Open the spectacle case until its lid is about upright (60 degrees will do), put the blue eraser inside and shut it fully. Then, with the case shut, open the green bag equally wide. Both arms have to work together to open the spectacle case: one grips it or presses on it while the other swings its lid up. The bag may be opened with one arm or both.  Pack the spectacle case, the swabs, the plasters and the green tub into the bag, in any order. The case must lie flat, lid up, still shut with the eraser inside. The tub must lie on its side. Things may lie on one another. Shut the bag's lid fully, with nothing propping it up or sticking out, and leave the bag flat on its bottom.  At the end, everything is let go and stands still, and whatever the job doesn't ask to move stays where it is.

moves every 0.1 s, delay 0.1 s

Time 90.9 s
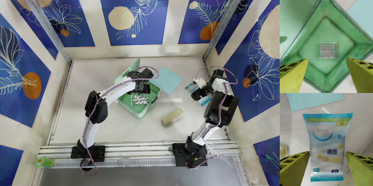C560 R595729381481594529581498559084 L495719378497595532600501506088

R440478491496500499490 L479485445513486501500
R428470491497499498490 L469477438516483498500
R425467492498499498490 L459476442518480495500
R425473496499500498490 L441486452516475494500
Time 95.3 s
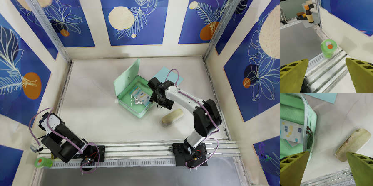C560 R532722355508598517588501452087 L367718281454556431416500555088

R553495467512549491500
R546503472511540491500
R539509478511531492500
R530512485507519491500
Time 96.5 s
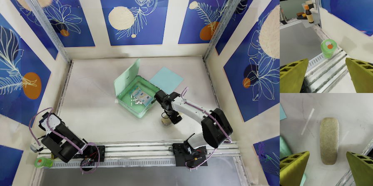C560 R548729342525596514550500413087 L367718281454556431416500555088

R508495501503500496500
R505496500502500497500
R504498498
R503500497
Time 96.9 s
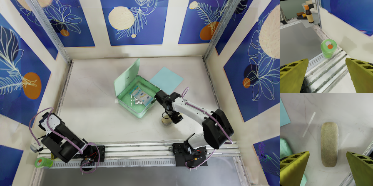C560 R550728343528594518550502413087 L367718281454556431416500555088

R502500497
R501500497
R501500497
R500500498
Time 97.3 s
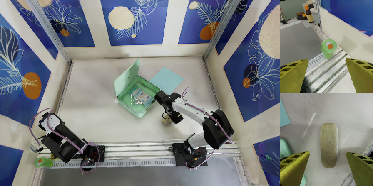C560 R551728342529594518550502413087 L367718281454556431416500555088

hold
hold
hold
hold
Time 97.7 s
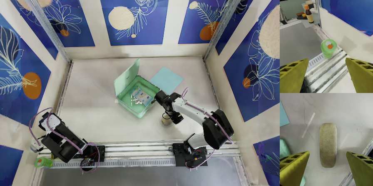C560 R551728342529594518550501413087 L367718281454556431416500555088

hold
R499507503501499502500 L488504500500502502500
R499514506502498502500 L475507500499504505500
R499521507502499503500 L471513494498504505500
R497523510503499503500 L469515490498505505500
R495524512504499504500 L471517486498505504500
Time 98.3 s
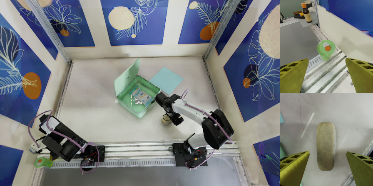C560 R552731341530594517550500413087 L363722279453555431417498555088

R495526512503499503500 L471516486498505504500
R496527510502499502500 L473516485499504504500
R497527509501499502500 L476517483499502503500
R498519507501499501500 L485514489499501501500
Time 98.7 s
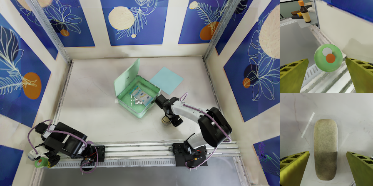C560 R552738341529594517550501413087 L360729271453553429416499555088

R499512506500499501500 L492510496500501499500
R498507507501498501460 L493504503502502500460
R498506506500498501460 L494503503502502500460
R499506505500499501460 L495503503502502500460
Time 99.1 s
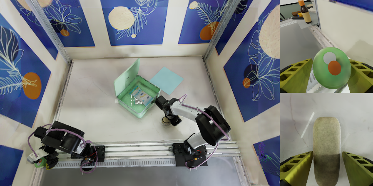C560 R552741341529594518550501413065 L359731268454552428416501554061

R499506505500499501460 L496503503502501500460
R499506505500499501460 L496503503502501500460
R499506505500499501460 L496503502502501500460
R499506505 L496503502
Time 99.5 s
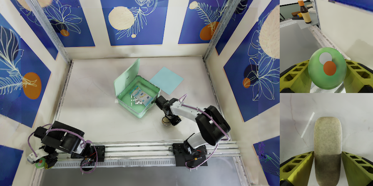C560 R552741341529594518550501413062 L359731268454552428416501554055

R499506505 L497503502
R500506503499499500490 L500504502502501498490
R501506502 L502504501501501497490
R503498498497499499490 L506498500501500495490
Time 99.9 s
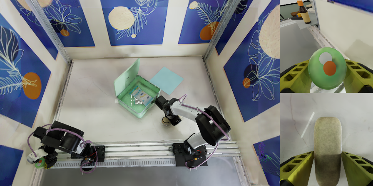C560 R552741341529594518550501413062 L358731268453551428416501555055

R506491495496499498490 L509492499500500493490
R506475495496499498490 L508477499500500493490
R504460495496499498490 L507461499500500495490
R497455503501499501490 L499454500500500501490
R494459508504499504490 L495456500500499505490
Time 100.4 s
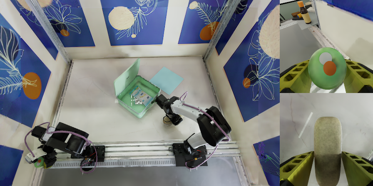C560 R553736341531594515550498414062 L359726269454555430417502556055

R497474503 L498472498
R500484499 L501483497
R500489498 L502487497
R499489500 L501487497
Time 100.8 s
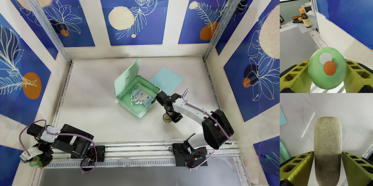C560 R552730342529594517551500414062 L357720269453554430417499556055

R499489501 L500486498
R498489501 L499487498
R498490501 L500491498
R499494501 L501495498
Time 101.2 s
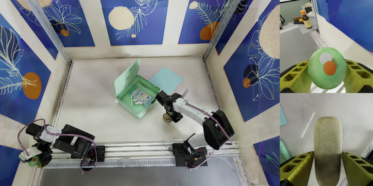C560 R552728342529594518551501414062 L357718269453554430417499556055

R500498500 L501498498
L500498498
L499497498
L499497498
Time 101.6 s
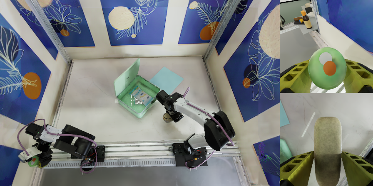C560 R552727342528594518551501414062 L358718269453554430417500556055

L499498499
hold
hold
hold
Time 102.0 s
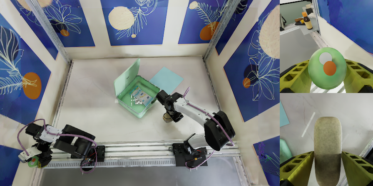C560 R552727342528594518551501414062 L358717268454553429416500555055

hold
L505498504496505495490
L511496507492510491490
L517492517486520487490
L521490525482528484490
L523493530479533482490
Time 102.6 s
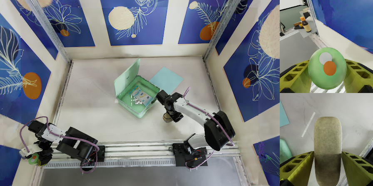C560 R552727342528594518551501414062 L359714273446550432424507565055

L524498529477535481490
L524502529475536481490
L523504529474537482490
L523507528474537483490
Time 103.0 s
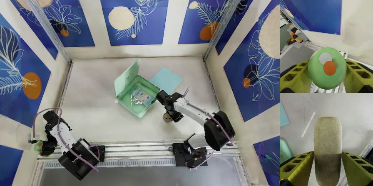C560 R552727342528594518551501414062 L364710287428547450458527587055

L522507528474537485490
L522508528474537486490
L523508530474538487490
L525508531474538488490
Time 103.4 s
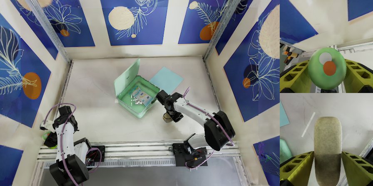C560 R552727342528594518551501414062 L371710301416548474500548588055

L527508533476539489490
L531508534476539489490
L535509535476540489490
L540510534476539489490
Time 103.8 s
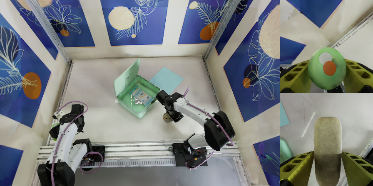C560 R552727342528594518551501414062 L379710313414551501538563568055

L543511532475539489490
L548512529473539490490
L552512528472540491490
L558512524472541492490
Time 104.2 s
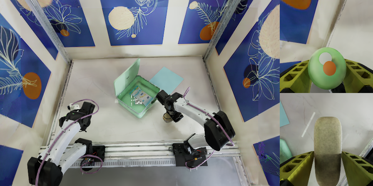C560 R552727342528594518551501414062 L393710326423558527564569533055

L561512521472541493490
L567511517472541494490
L571509514472542495490
L575508510472542496490
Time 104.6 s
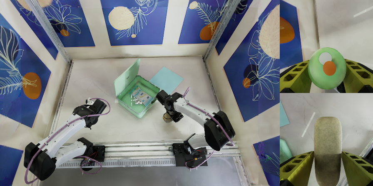C560 R552727342528594518551501414062 L412710336441568543571569486055

L576507507472542496490
L580507505471544498490
L584507503471545499490
L586506503472547500490
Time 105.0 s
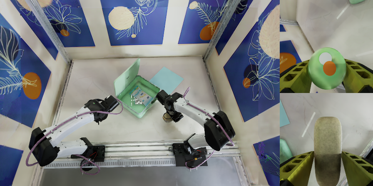C560 R552727342528594518551501414062 L435708342462579548556561444055

L586506504472547500490
L585506510474548501490
L585507515474550502490
L578510522476551504490
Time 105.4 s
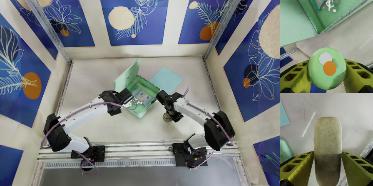C560 R552727342528594518551501414062 L460705348480588544522548415055

L571512526478551504490
L561515537481549504490
L553517549484546503490
L538528545489534501490
